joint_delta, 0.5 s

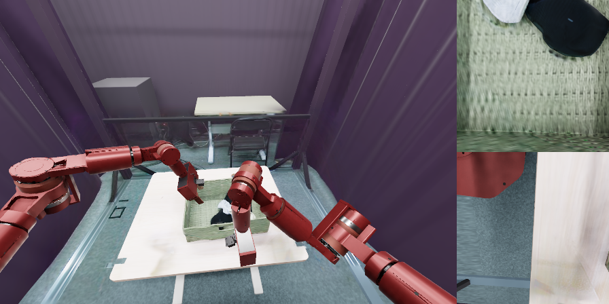R joints 160 -106 -138 -74 48 130 -31, 308 -53 174, 1 -8 -100, 99 14 0, 74. L joints -3 80 17 -66 -111 58 33, 537 125 172, 6 -36 -93, -99 -14 -1, 74. Base. Head 0 36. Camera 74 -2 741, 81 0 -58, 0 -100 0

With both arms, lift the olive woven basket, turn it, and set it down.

L500500500500500500500501 B524501499
